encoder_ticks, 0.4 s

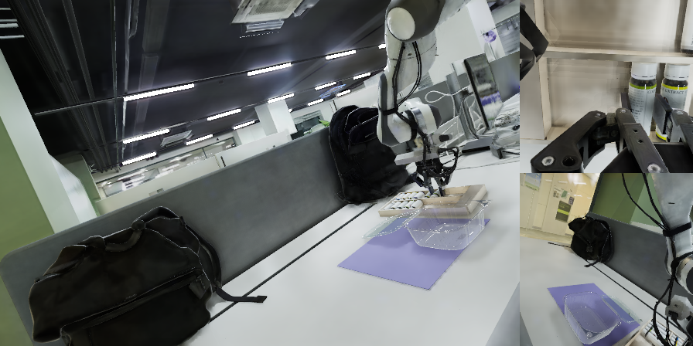R joints -14 51 -21 -96 31 140 32, 552 -362 26, 1 4 -100, 100 6 1, 23. Camera 60 579 377, 86 -51 -5, -49 -79 -38
1887,2632,1807,954,2403,3646,2415,23

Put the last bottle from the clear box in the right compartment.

1900,2652,1796,978,2386,3652,2432,0
